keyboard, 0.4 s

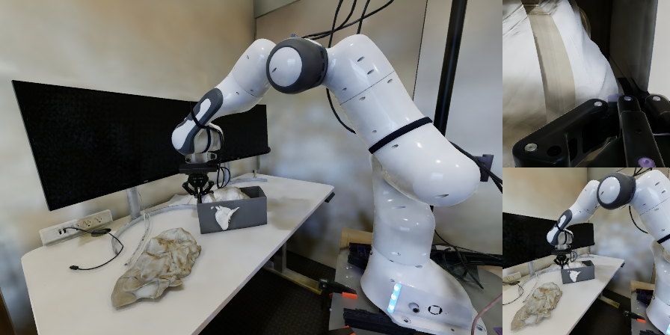R -230 315 770, -3 100 0, -97 -3 -23, 5. Camera 430, -1 22 97, 100 3 0

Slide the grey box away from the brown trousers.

> a9 w7 q15 x5
